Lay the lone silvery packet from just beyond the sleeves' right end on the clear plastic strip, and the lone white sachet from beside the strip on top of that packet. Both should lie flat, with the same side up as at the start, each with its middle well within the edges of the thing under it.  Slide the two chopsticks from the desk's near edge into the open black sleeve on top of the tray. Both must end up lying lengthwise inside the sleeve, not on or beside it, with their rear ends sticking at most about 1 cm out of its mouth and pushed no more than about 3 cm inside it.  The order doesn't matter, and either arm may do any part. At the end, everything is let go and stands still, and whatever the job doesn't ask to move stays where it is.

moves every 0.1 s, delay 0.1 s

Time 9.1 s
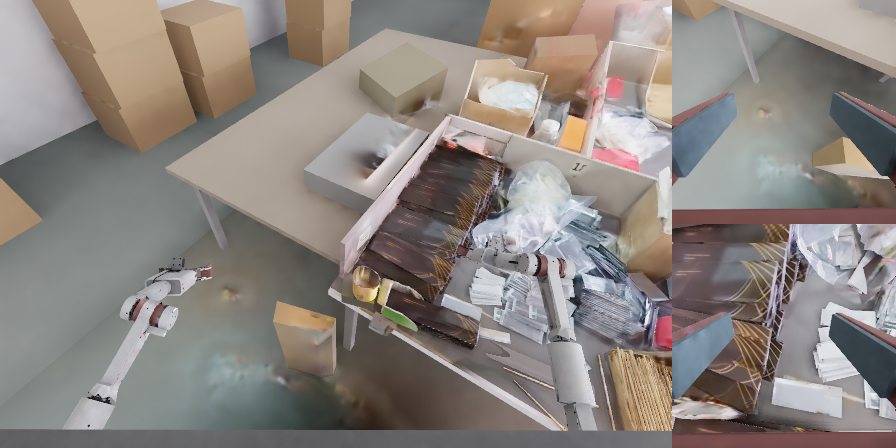C549 R604707390507580560592519464078e599653255 L394703379497566575600500504078e394656230 E500548

R515514492493522511500e493496516
R514514490492524511500e492495516
R512514489492525510500e492494518
R509512488492526510500e492494517
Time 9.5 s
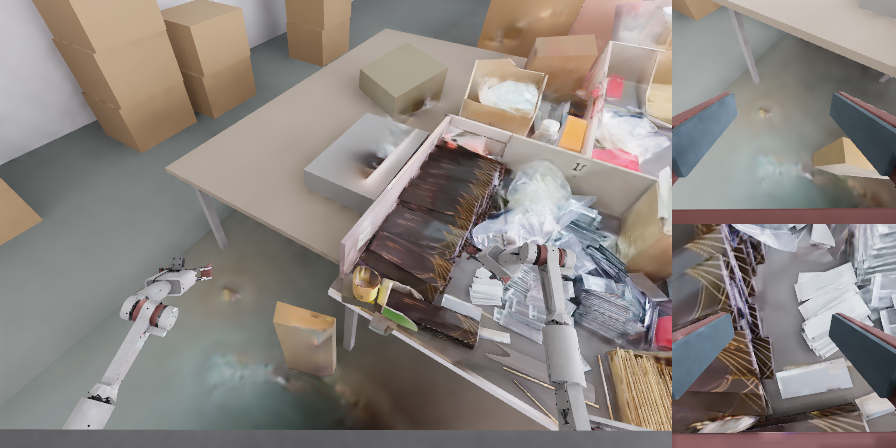C549 R611713386512588546568526432078e595651262 L394703379497566575600500504078e394656230 E500548

R507511486492526510500e492493517
R506510485492526509500e492493517
R504509484492526508500e492493516
R501508484492525507500e492493515
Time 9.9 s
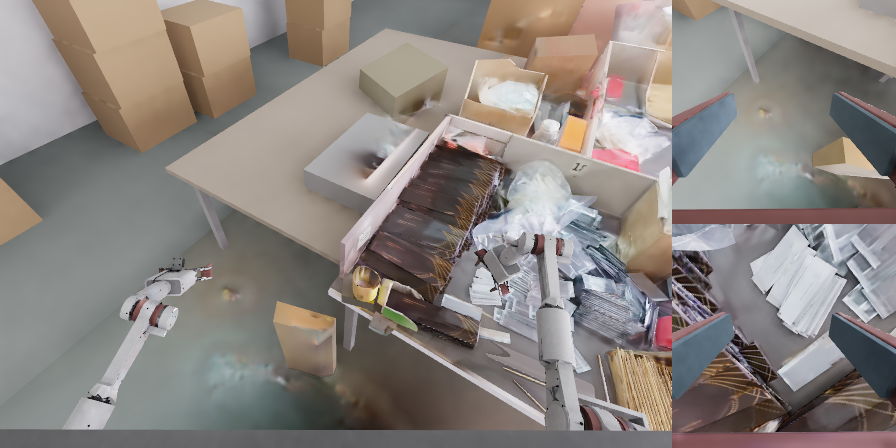C549 R615719379514595528530523407078e592648269 L394703379497566575600500504078e394656230 E500548

R499506484493524506500e493493515
R497504484493523504500e493493513
R496504484493522504500e493493514
R495502486494520503500e494493513
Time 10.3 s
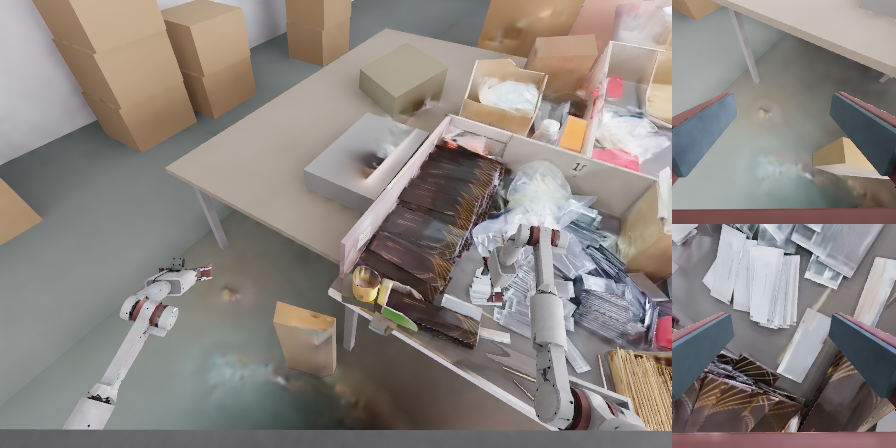C549 R615721371514598512491513401078e589645275 L394703379497566575600500504078e394656230 E500548

R495501487494518502500e495493511
R495500489495515502500e495494511
R495500491496513502500e496495509
R495500493496511501500e497495507
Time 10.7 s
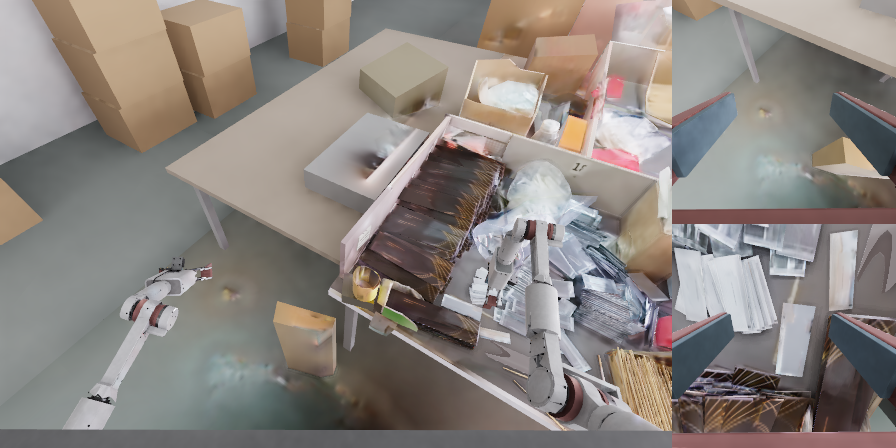C549 R613722365512599500464504407078e587642279 L394703379497566575600500504078e394656230 E500548

R497499495497507500500e498497505
R498499497499503500500e499499502
Re499500500
hold
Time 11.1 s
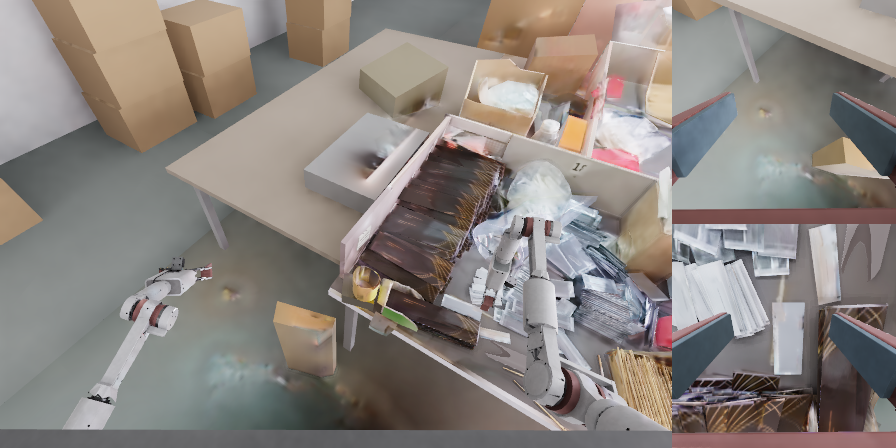C549 R612722363511599495456501410078e586641281 L394703379497566575600500504078e394656230 E500548

hold
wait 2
R496504502500500502480
R492507503501500503480
R492506503501500502487
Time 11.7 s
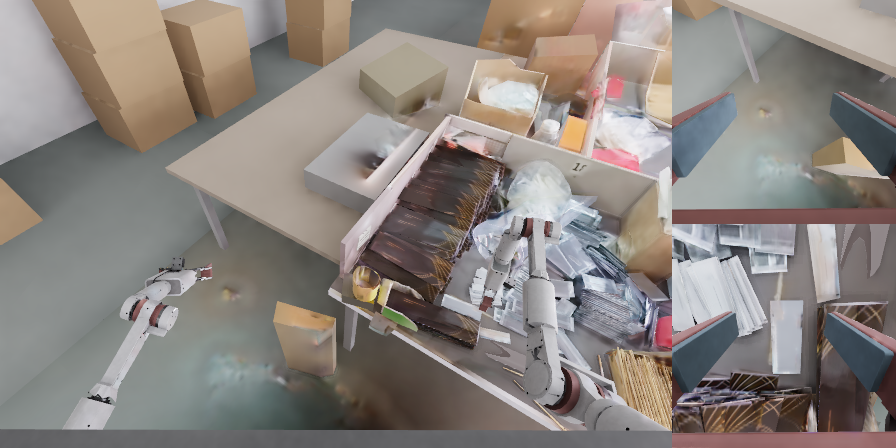C549 R611723363510599495456500410066e586641281 L394703379497566575600500504078e394656230 E500548

R494505501
R495504502501500502500
R494505502
R494505501501500502500
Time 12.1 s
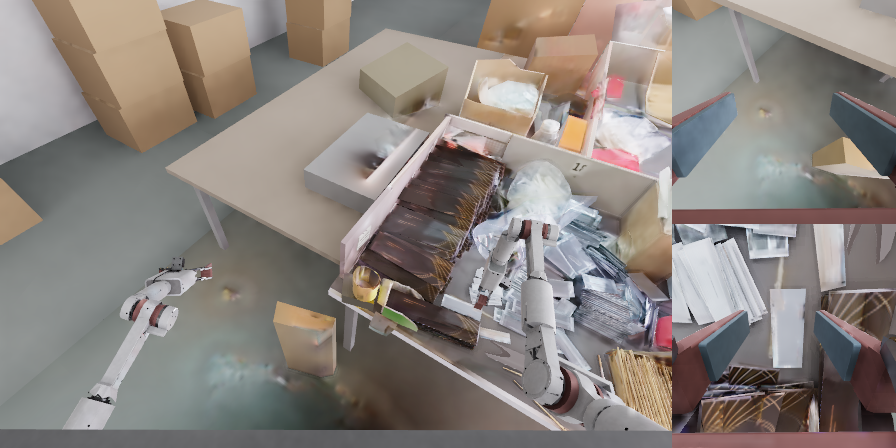C549 R608725364507600497456500410057e585641281 L394703379497566575600500504078e394656230 E500548

R495504501
R496504501501500501500
R495504502
R496503501500499501500
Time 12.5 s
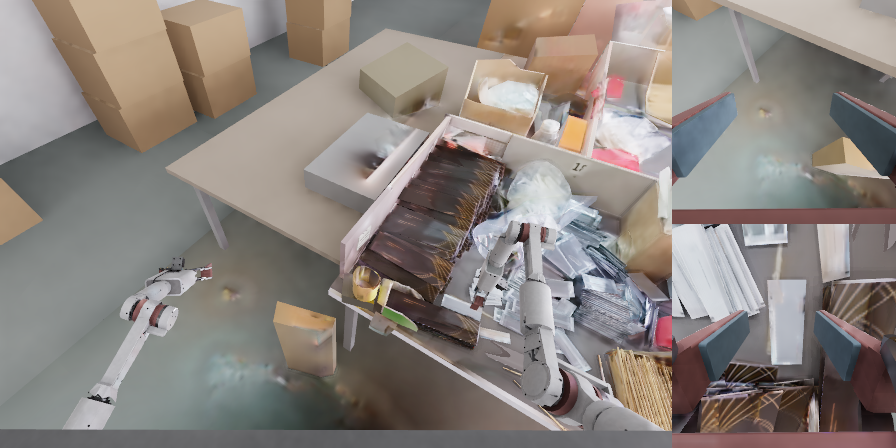C549 R606727365505600498456501410057e585641281 L394703379497566575600500504078e394656230 E500548

R497503501500499502500
R497503501
R497502501
R498502501501500501500
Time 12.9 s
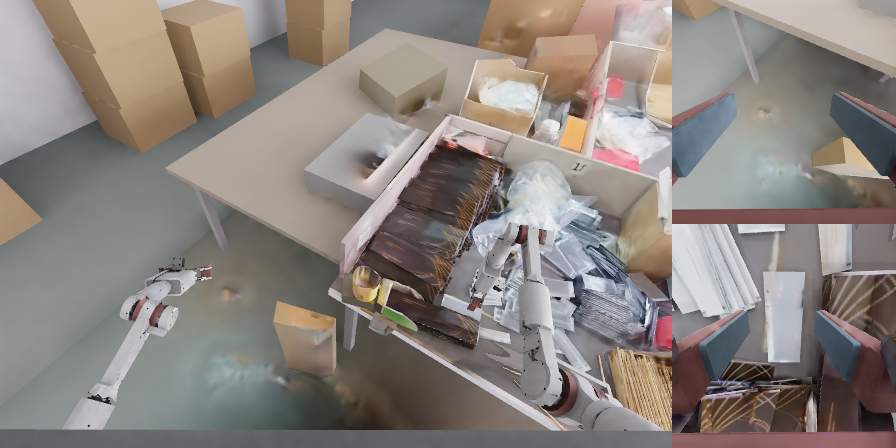C549 R604728365503600498456500410057e584641281 L394703379497566575600500504078e394656230 E500548

R497502501
R497503501
R496503501500500501500
R496503501
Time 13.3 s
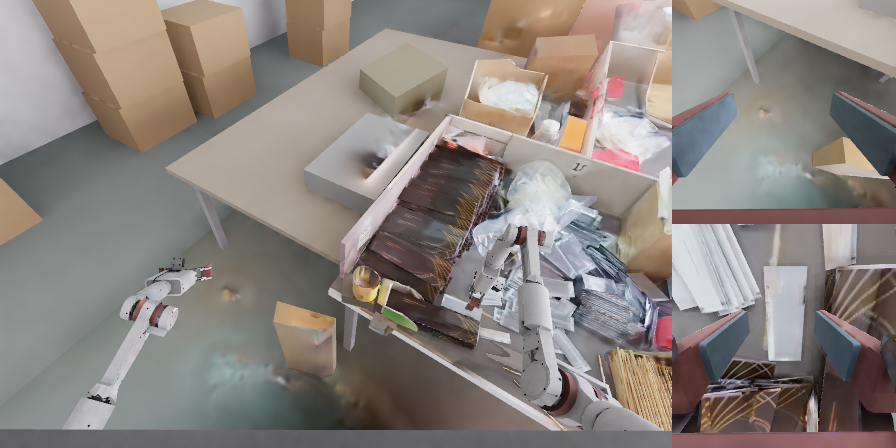C549 R603729365502600499456500410057e584641281 L394703379497566575600500504078e394656230 E500548

R497503501501500501500
R497502501
R498501500
hold
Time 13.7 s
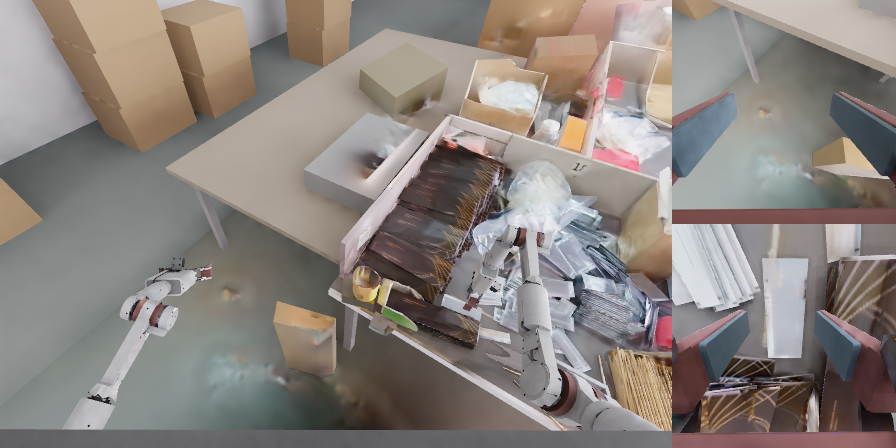C549 R602730366501600500456500410057e584641281 L394703379497566575600500504078e394656230 E500548

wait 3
R500506501
R499512501
R499513500
R500513500
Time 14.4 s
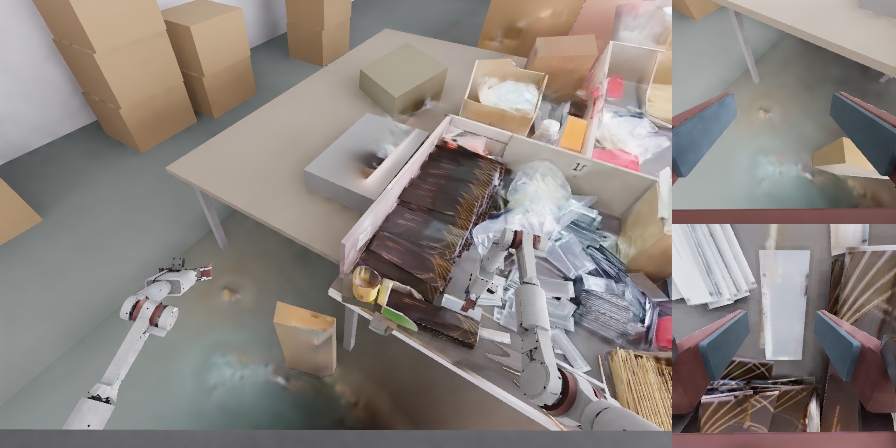C549 R601733366501600500457500410057e584641281 L394703379497566575600500504078e394656230 E500548

R500514500
R500513500
R500510500
R500508500
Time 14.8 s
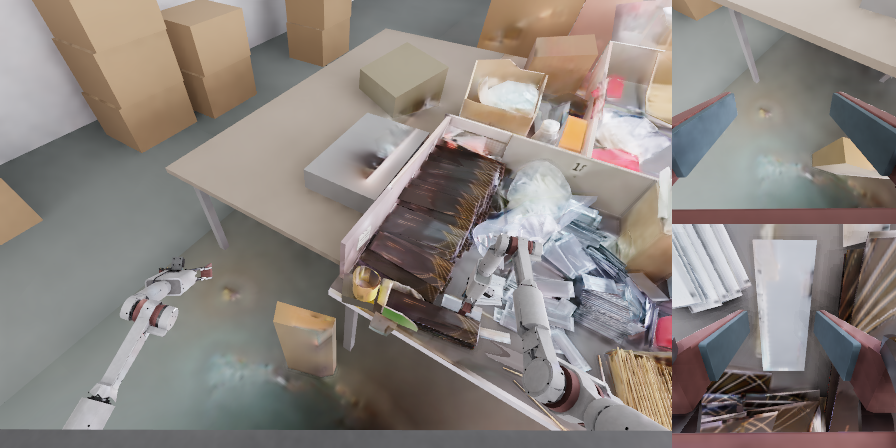C549 R601739366501600500457500410057e586641282 L394703379497566575600500504078e394656230 E500548

R500505500
R500502500
R501501500500500501484
R501500500500500501484
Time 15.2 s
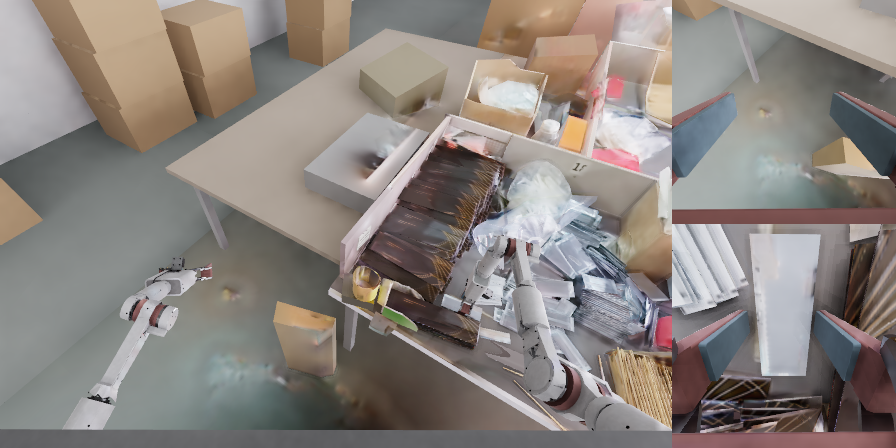C549 R601741366500600500457500410055e586640282 L394703379497566575600500504078e394656230 E500548

R500500500500500500489
hold
hold
hold
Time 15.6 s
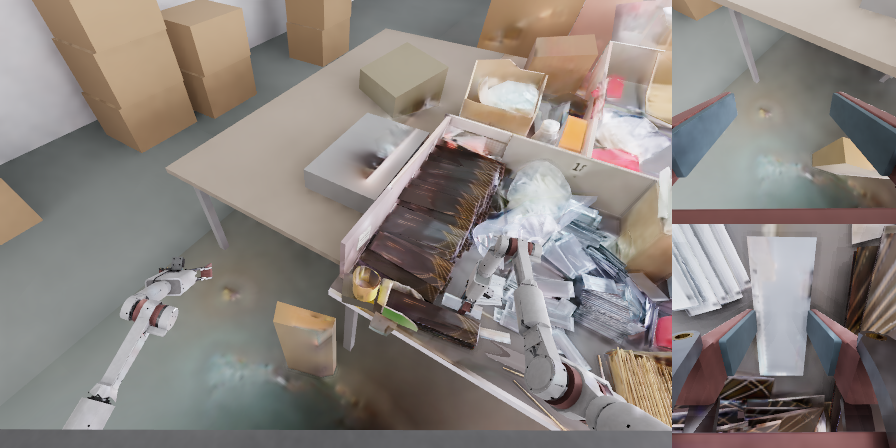C549 R601741367500600500456500410045e586640282 L394703379497566575600500504078e394656230 E500548

R502495499500500500507
R504489498
R503487499
R500487500
R499487500
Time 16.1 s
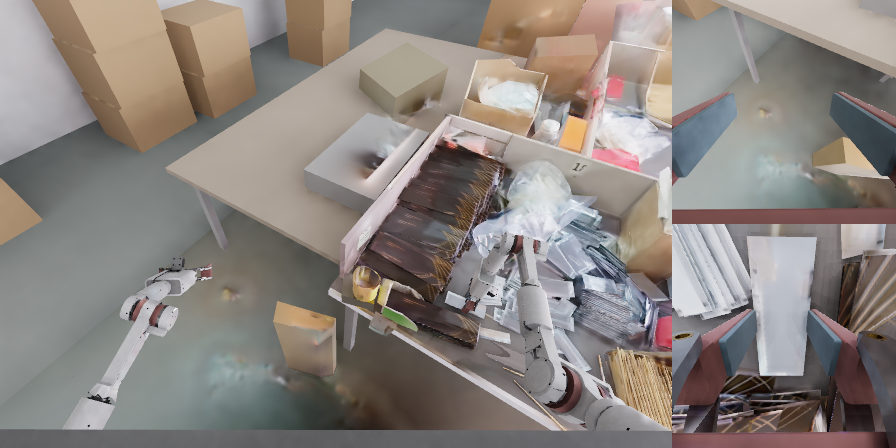C549 R603736366500600500456500410045e586641281 L394703379497566575600500504078e394656230 E500548

R499486501
R500487501
R500487501
R500487501
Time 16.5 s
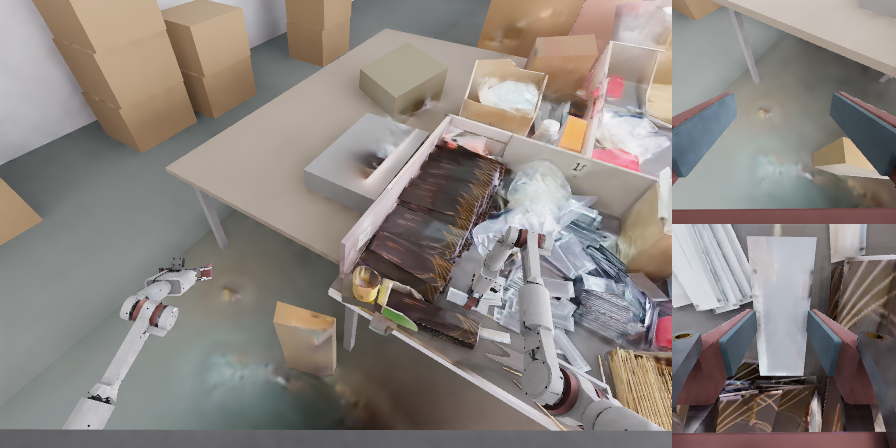C549 R603731366500600500456500410045e585641281 L394703379497566575600500504078e394656230 E500548

R500486500
R499490500
R499497501
hold
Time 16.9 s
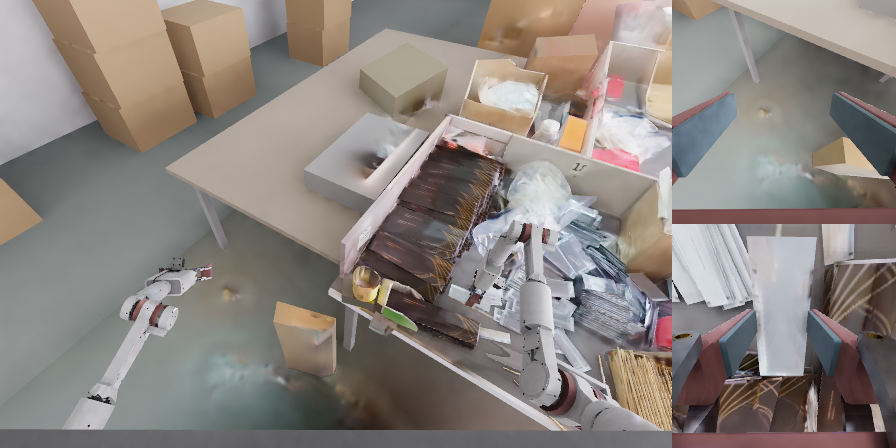C549 R603726366500600500456500410045e584641280 L394703379497566575600500504078e394656230 E500548

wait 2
R505501494e501503495
R519506477500502501500e507511482
R537510456499503502500e514518466
R552510439499503502500e519522454
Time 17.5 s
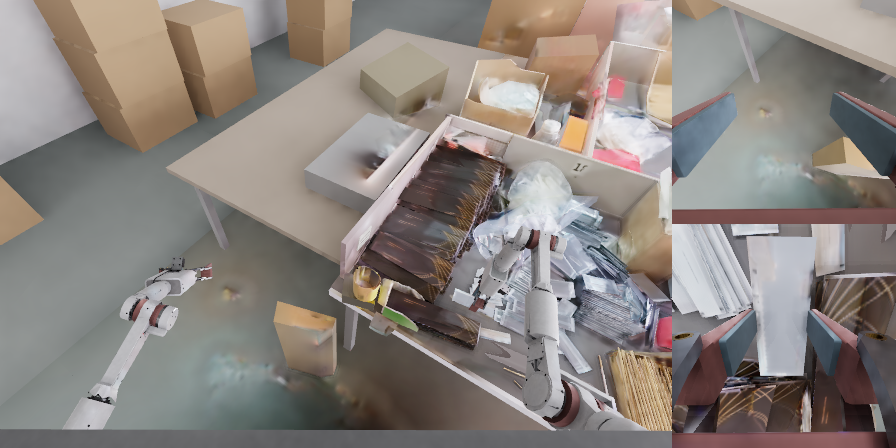C549 R607727360498600500455500410045e586644274 L394703379497566575600500504078e394656230 E500548

R559506429e521522445
R561499425e522519442
R555493431500500497500e521513446
R544491445500499496500e516508455
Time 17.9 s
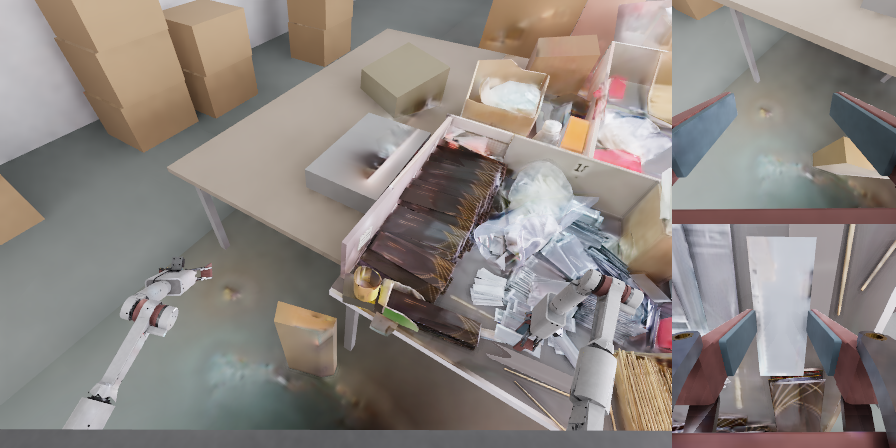C549 R632728331498600500454499411045e594653254 L394703379497566575600500504078e394656231 E500548

R526493466e510504473
R510497487e504501489
R502499497
hold
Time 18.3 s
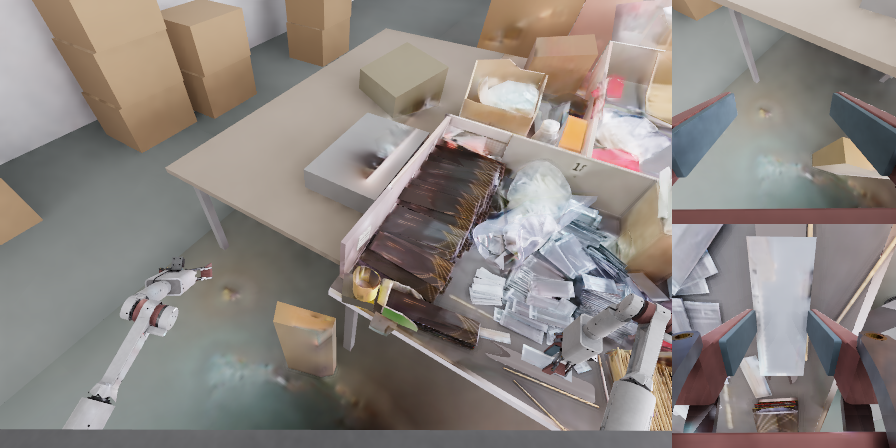C549 R641726318500600500454500411045e599655243 L394703379497566575600500504078e394656230 E500548

hold
hold
R500506500
R499512500
R499513499
